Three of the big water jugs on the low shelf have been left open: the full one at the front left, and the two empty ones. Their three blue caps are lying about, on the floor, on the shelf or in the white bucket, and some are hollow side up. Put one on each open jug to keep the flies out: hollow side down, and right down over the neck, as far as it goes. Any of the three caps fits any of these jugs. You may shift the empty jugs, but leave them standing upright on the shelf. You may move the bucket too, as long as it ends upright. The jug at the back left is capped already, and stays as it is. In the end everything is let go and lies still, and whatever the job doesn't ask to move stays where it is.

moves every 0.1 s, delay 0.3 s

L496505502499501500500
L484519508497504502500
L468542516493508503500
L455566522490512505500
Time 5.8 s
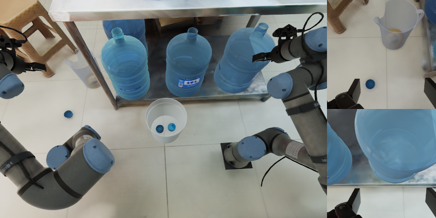C565 R621664394496587549600501506088 L350664377494587549600503507087

L449588524487516505500
L449606521486519506500
L454621514484522506500
L463630504483524505500
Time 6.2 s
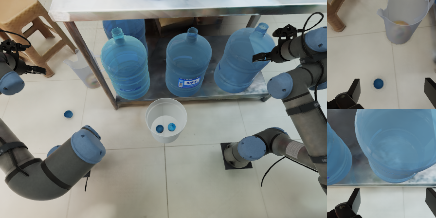C565 R621664394496587549600501506088 L339681383495591542600507496087

L475633494482525504500
L487628484483525502500
L499617477484524501500
L506601472486523500500
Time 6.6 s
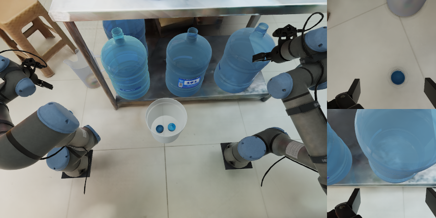C565 R621664394496587549600501506088 L323724388497597524594511467087

L511582471488520500500
L511561474491515499500
L509537483495509499500
L504516492498504500500
